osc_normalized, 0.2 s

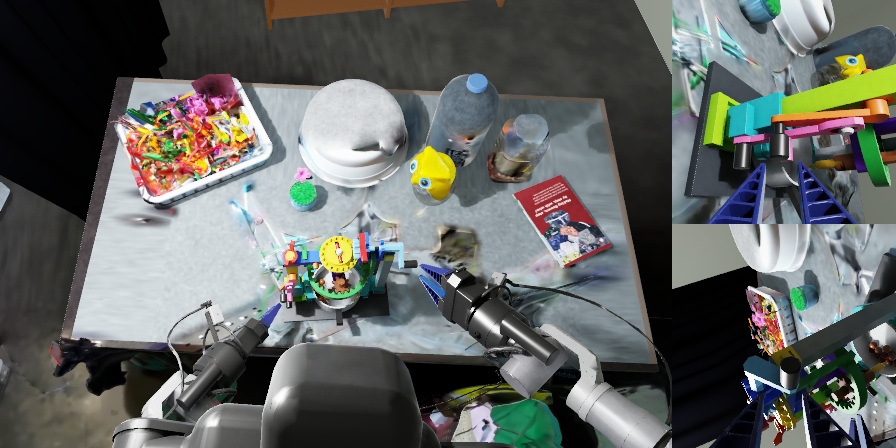R 396 -196 295, 70 55 -45, -50 -7 -86, 29. L 349 125 120, 83 -47 -32, 6 -49 87, 25. Camera 39 -12 1326, 40 0 -91, 5 -100 2

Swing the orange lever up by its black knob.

[0.000, 0.000, 0.000, 0.000, 0.000, 0.000, 0.44, 0.064, -0.040, -0.028, 0.000, 0.000, 0.000, 0.53]
